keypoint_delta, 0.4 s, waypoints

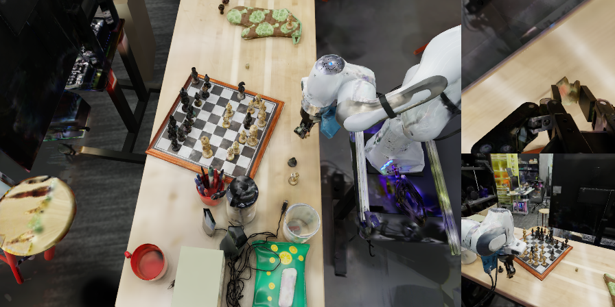R 241 1044 615, -2 100 0, -65 -1 -76, 26. Camera 1101, -1 89 46, 100 1 0

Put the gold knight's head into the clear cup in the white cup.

R501491500485499479519500519
